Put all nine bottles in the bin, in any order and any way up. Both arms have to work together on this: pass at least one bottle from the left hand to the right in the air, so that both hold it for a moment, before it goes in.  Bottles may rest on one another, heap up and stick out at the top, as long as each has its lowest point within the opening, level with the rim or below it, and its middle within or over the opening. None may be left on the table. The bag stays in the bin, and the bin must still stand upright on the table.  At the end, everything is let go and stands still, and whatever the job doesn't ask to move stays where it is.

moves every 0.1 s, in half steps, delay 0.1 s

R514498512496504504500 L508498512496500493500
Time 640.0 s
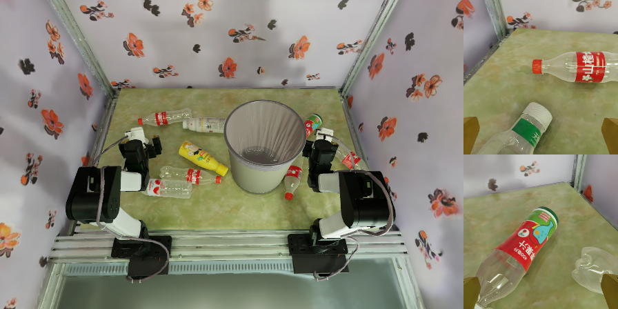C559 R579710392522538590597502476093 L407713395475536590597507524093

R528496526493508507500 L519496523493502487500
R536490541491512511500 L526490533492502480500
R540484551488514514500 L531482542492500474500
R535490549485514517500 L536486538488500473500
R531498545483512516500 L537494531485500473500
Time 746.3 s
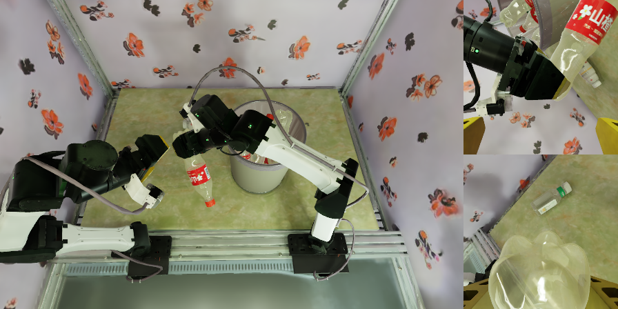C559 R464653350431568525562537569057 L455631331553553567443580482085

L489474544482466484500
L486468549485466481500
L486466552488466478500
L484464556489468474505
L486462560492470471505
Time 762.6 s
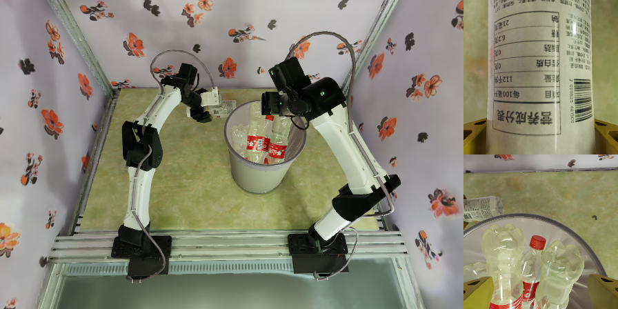C559 R533645380495577564600503504074 L476705425548583526506527404063

R558490459499488496505 L503366497530474499500
R545488466500490497500 L500376500530478499500
R542480463504488499507 L500366500533478497500
R544484462504488496507 L501364499533476494500
R554488455504488496500 L503356494534472492500
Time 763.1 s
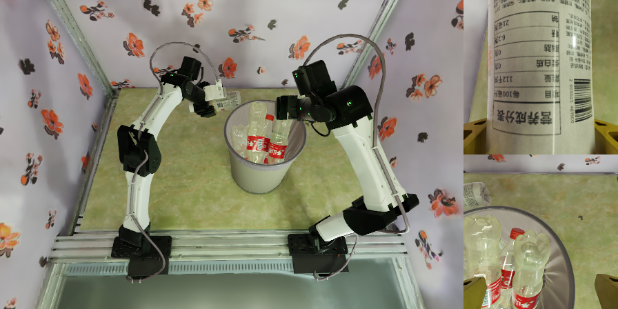C559 R544642374496576565600500506085 L480692423546581536515533407063

R538486464504488496500 L500370497533476494500
R538486461506488495507 L503366492534474490500
R538490459506488495507 L503364492536472488500
R549494453507490493500 L506356486536468485500
R536492463507490496500 L502368493534474487500
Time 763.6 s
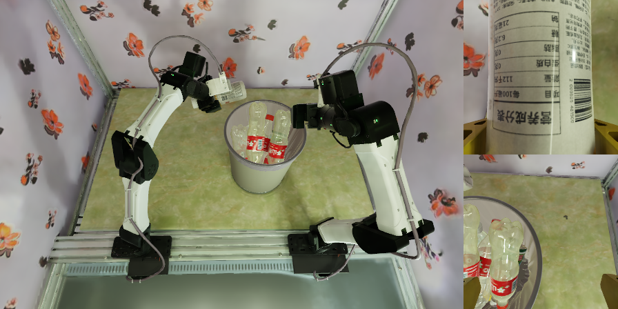C559 R556639366499573569600495506093 L484679419545576548526540412063

R534488460510490493500 L503366489534472484500
R537492457510490490500 L500368486533470483500
R541494453509492489500 L502368482533468483500
R541490450513494488500 L509366478533470477500
R532490456513492488500 L506368478533470477500
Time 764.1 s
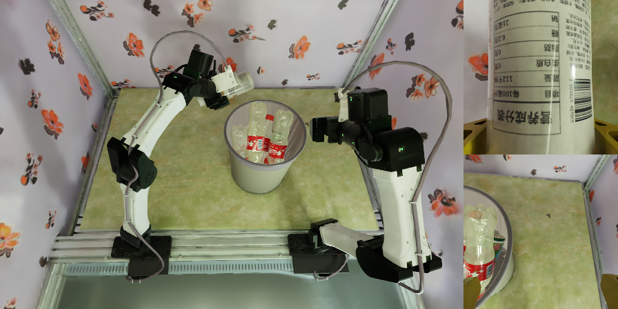C559 R567638355505568573599489504093 L491667415545569557537544418063

R524496464510492488500 L499376482532470475500
R518494475509492489500 L493384487529472478500
R505494490507490493500 L485396495527476482500
R497496500506490497500 L483400497527478482500
R487498510503490500500 L483400494527478482500
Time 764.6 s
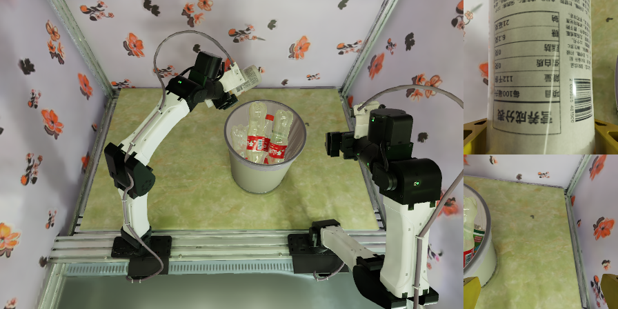C559 R574637346511562577598481501093 L496661411545563564547544424063

R486496511503490503500 L486400491527480482500
R487492510504492502500 L488398490527482482500
R488492511504492502500 L485398490527482482500
R488492511504492502500 L482400492527482482500
R491492511504494502500 L480402491526482484500
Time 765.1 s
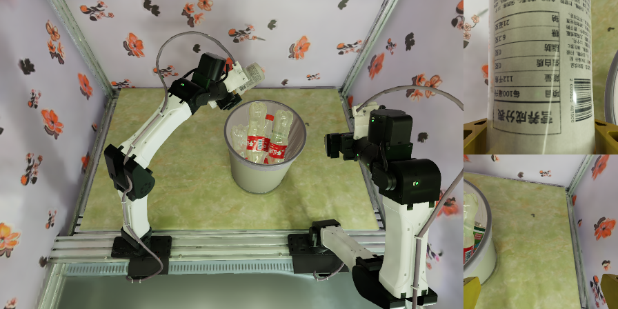C559 R574637346510563577598480503093 L499658409544560566552543426063

R493492510 L479404495526484484500
R497494508 L476408498526484487500
R500496506 L472410499524486488500
R501498504 L472412499524486488500
L473412498524488488500
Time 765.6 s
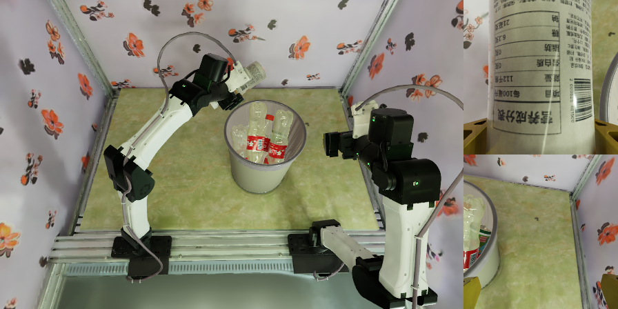C559 R573636347507561579598481506093 L500657408544559568554543428063

L473412498526488489500
L476418498523490489500
L482436498517492492500
L490468501510496496500
L498496504
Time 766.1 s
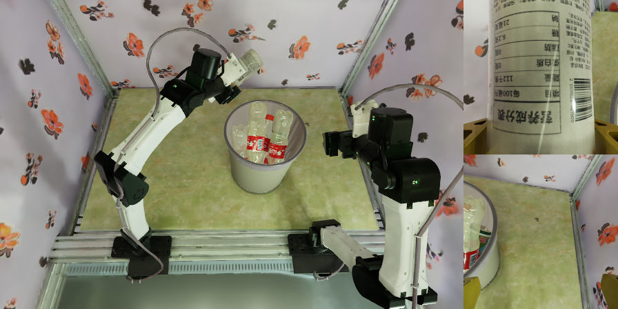C559 R573636347507562579598481506093 L496646408543549576560547435063

L503510506
L503514503
L503514503
L504514502
L504512502
L503512503
L503512503
L504512502
L504512502
L527504485495500494500
L552498468493502484500
L553494466492500483500
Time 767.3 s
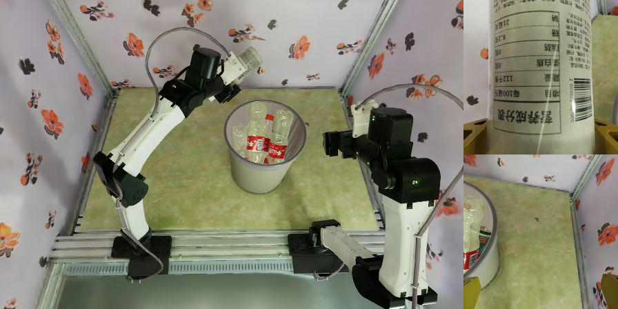C559 R573636347507562579598481506093 L498645407544548576561547436063

L556484461492498477500
L553478460491494473500
L551474463492494471500
L559472458491494467500
L559470458490492463500
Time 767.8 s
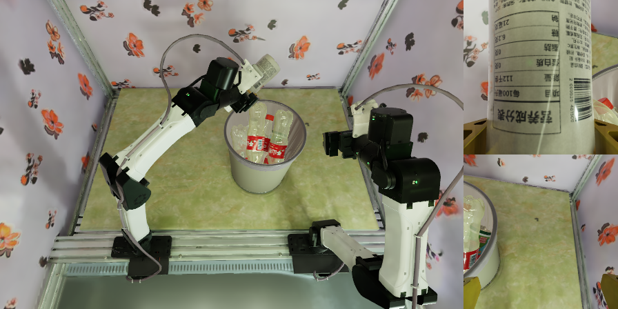C559 R573636347507562579598481506093 L511645397551548571563535431063

L545470472492490469500
L543478473491490470500
L545486474488488470500
L549496473484486468500
L550504472481484468500
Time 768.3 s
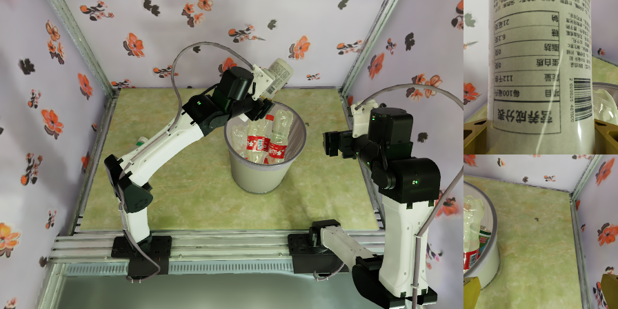C559 R573636347507562579598481506093 L521644388557545569569520430063

L542514477480482470500
L534520481480478473500
L524528485479476475500
L520538484478474480500
L512544486479470484500
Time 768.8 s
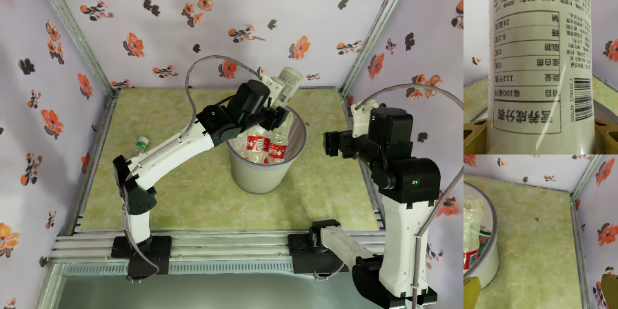C559 R573636347507562579598481506093 L530648380558546568576501435063

L505546487482468487500
L496544490485468490500
L490544490489468491500
L486536494493468493500
L483530494496470496500
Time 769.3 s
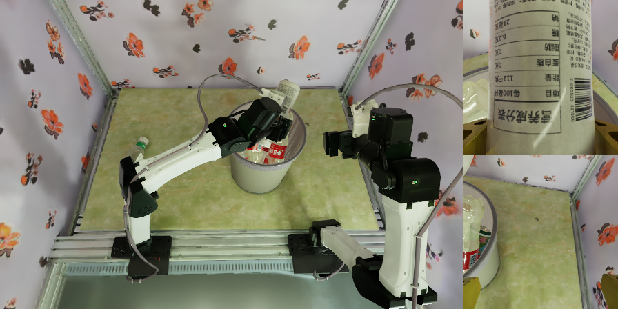C559 R573636347507562579598481506093 L532658375550551570584490447063

L482518495499472496500
L480516497502472496500
L480520497501474499500
L480520497501476499500
L482514498501478499500
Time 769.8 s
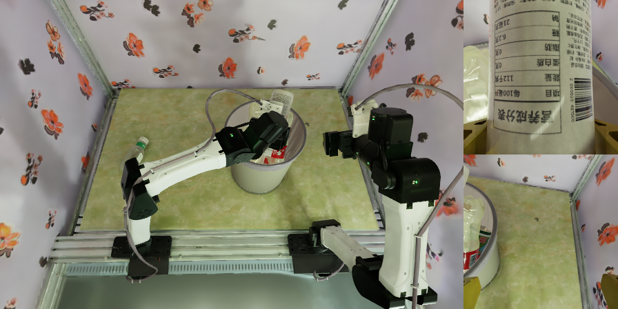C559 R573636347507562579598481506093 L531664373541552575590489458063

L482516498503480500500
L483518500504482502500
L483520500503482503500
L484514501504484502500
L486512500504484502500
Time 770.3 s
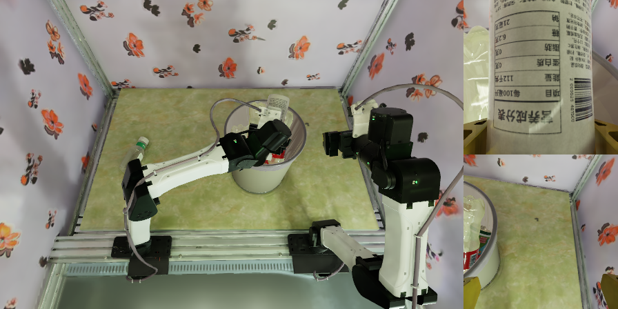C559 R573636347507562579598481506093 L529667371535552578593489465063

L486518500503486503500
L486518500503486503500
L489516503503488503518
L490512504503490503518
L490510504503492503512
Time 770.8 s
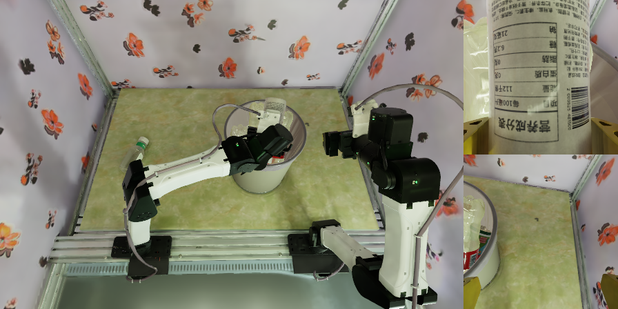C559 R573636347507562579598481506093 L528668370532551580595490469074

L491512503503494503500
L491512503501494504500
L494508503
L496502501
hold
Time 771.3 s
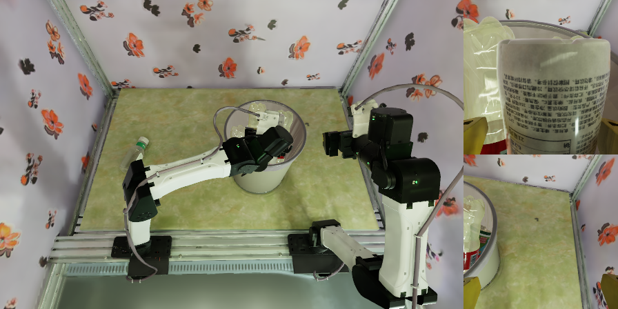C559 R573636347507562579598481506093 L528669371529550581595490472080

hold
hold
L495488491
L491476481
L486456485500502500500
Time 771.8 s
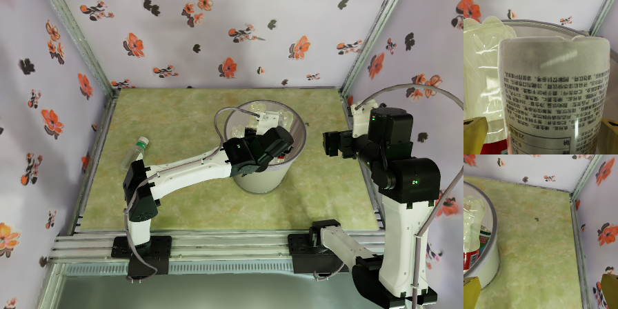C559 R573636347507562579598481506093 L527670370528550582596491472080

L485434492
L480410522504504493500
L475396546507508493500
L468398568510512496500
L462400582510516499500
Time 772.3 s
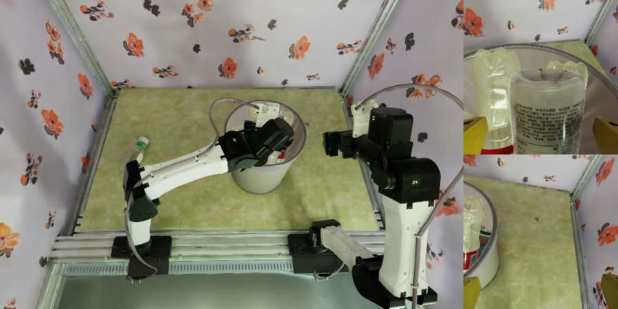C559 R573636347507562579598481506093 L526658373530547583595489472080

L457408585510520505500
L454414582511524509500
L451444568508524514500
L450470558502524520500
L469490532499522520500
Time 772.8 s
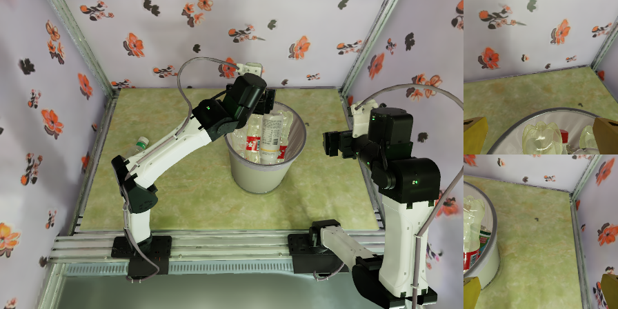C559 R573636347507562579598481506093 L513642392531541586595492470080

L464496520497522520500
L454504519494520520500
L446510518491518520500
L430516516488514522500
L426522509485514522500
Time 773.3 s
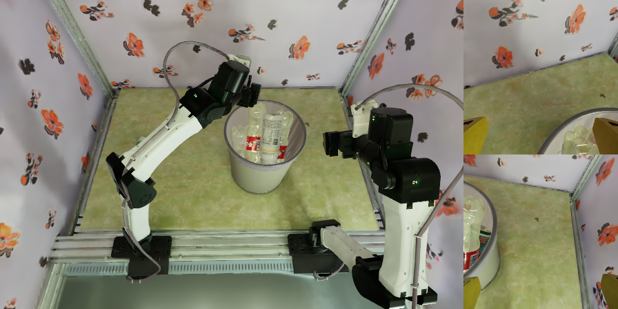C559 R573636347507562579598481506093 L503645400528548583594503467080

L425526502484514524500
L444516493487514515500
L439512488487514515500
L435510487485514514500
L421514489484514515500
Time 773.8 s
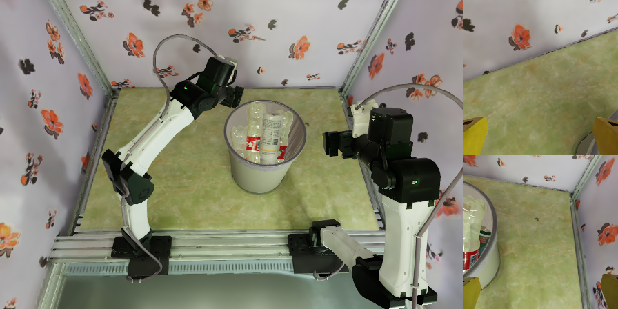C559 R573636347507562579598481506093 L491655405520561577593513466080

L435504487490512510500
L438508484487512510500
L440510483486514508500
L430516487484512509500
L440510486487512507500
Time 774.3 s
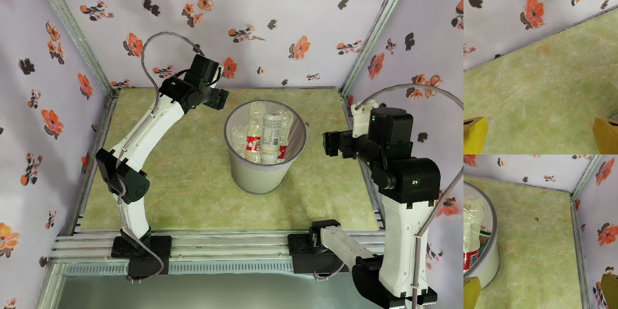C559 R573636347507562579598481506093 L477662407513570570592519465080

L441512481486510508500
L444512479484512507500
L433522478481512507500
L444516479484510504500
L443518477483510502505
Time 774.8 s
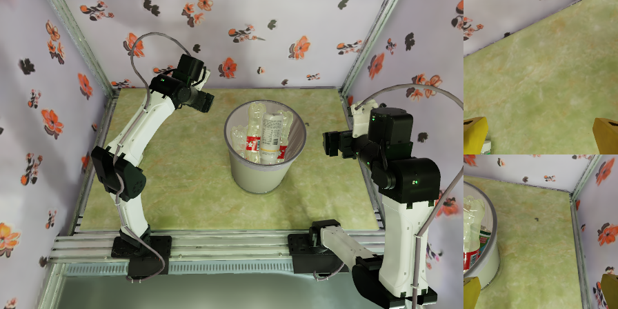C559 R573636347507562579598481506093 L463670409505578562590523464080

L447518476483512502505
L440528474479510504500
L450520476482510501500
L450524473480508499500
L450532473477510499500
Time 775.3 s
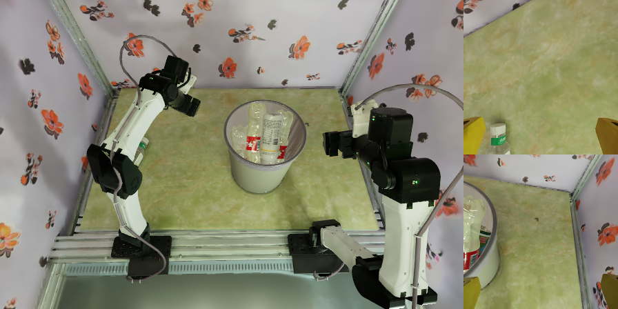C559 R573636347507562579598481506093 L451677409499584554590525463085

L441546470473508501500
L454536472479508498500
L454544472476508498500
L456548470475508496500
L444554470472506496500
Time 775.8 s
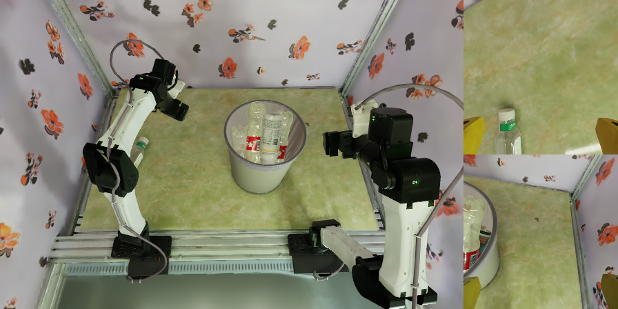C559 R573636347507562579598481506093 L439684407495589544590524462085

L455548473475506496500
L457554469472506494500
L457560466471506492500
L446566463468504492500
L457556466472504491500
